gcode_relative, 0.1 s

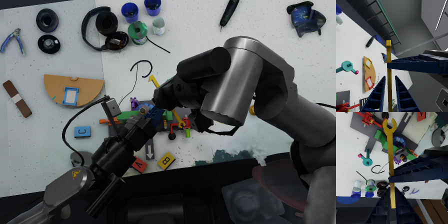R 400 -57 279, 22 38 -90, -53 82 21, 8. L 370 -63 260, 71 -69 -11, -22 -37 90, 19. Camera 241 -57 859, 17 -2 -99, -11 -99 0

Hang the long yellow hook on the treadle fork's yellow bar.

T1 G91 G1 X0.0 Y0.0 Z0.0 A0.0 B0.0 C0.0 S0.0
T2 G91 G1 X0.0 Y0.0 Z0.0 A0.0 B0.0 C0.0 S18.1
